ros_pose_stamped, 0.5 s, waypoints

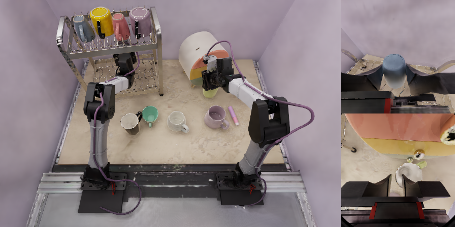R 478 -188 117, 66 30 -69, 41 -91 0, 33. L 673 274 148, 95 32 -2, 32 -95 -1, 64. Camera -114 10 858, 49 -1 -87, 0 -100 1
right_pose: {position: {x: 0.4779, y: -0.1882, z: 0.1165}, orientation: {x: -0.899, y: -0.194, z: -0.385, w: 0.081}}
right_gripper: {position: 0.0329}
left_pose: {position: {x: 0.6733, y: 0.2741, z: 0.1477}, orientation: {x: -0.707, y: -0.111, z: -0.688, w: 0.117}}
left_gripper: {position: 0.0639}

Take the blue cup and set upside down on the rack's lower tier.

right_pose: {position: {x: 0.4777, y: -0.1862, z: 0.1071}, orientation: {x: -0.897, y: -0.196, z: -0.389, w: 0.080}}
right_gripper: {position: 0.0337}
left_pose: {position: {x: 0.6697, y: 0.2744, z: 0.1289}, orientation: {x: -0.709, y: -0.110, z: -0.686, w: 0.118}}
left_gripper: {position: 0.0225}
